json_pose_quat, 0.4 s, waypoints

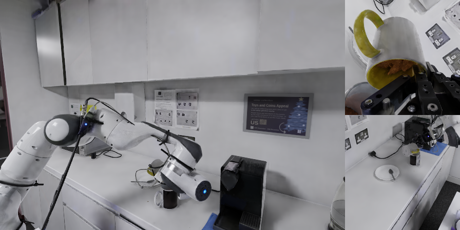R 584 -270 181, 53 83 -17, 65 -27 71, 8. Camera -84 -778 559, 80 59 -12, 59 -81 0
{"arm": {"position": [0.584, -0.270, 0.181], "rotation": [0.063, -0.472, -0.602, -0.642], "gripper": 0.008}}

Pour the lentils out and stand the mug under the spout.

{"arm": {"position": [0.585, -0.280, 0.177], "rotation": [0.094, -0.467, -0.552, -0.685], "gripper": 0.000}}
